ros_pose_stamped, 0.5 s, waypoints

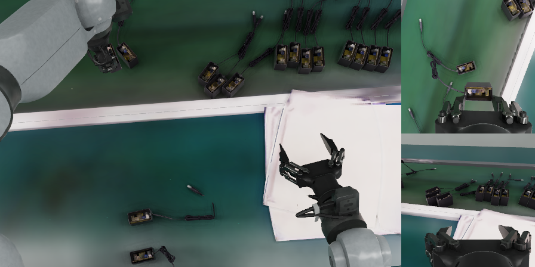R 416 -205 103, 81 15 -57, 18 -98 0, 89. L 615 190 146, 9 2 -100, -94 -32 -9, 50. Camera 166 25 1252, 24 -2 -97, -8 -100 0
right_pose: {position: {x: 0.4163, y: -0.2054, z: 0.1026}, orientation: {x: -0.882, y: -0.081, z: -0.462, w: 0.041}}
right_gripper: {position: 0.0894}
left_pose: {position: {x: 0.6153, y: 0.1896, z: 0.1462}, orientation: {x: -0.813, y: 0.581, z: -0.030, w: 0.033}}
left_gripper: {position: 0.0500}

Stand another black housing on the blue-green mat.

left_pose: {position: {x: 0.5121, y: 0.1719, z: 0.1412}, orientation: {x: -0.585, y: 0.810, z: -0.029, w: 0.021}}
left_gripper: {position: 0.0086}
